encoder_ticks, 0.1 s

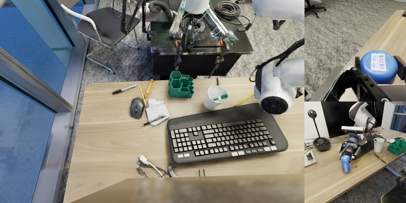R joints 9 73 9 -57 47 90 47, 563 370 102, -58 71 -40, 77 63 -1, 57. Camera 958 -261 651, -44 0 -90, -2 100 1
2147,2880,2149,1402,2580,3076,2583,57

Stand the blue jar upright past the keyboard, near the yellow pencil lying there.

2146,2884,2149,1404,2578,3079,2581,40
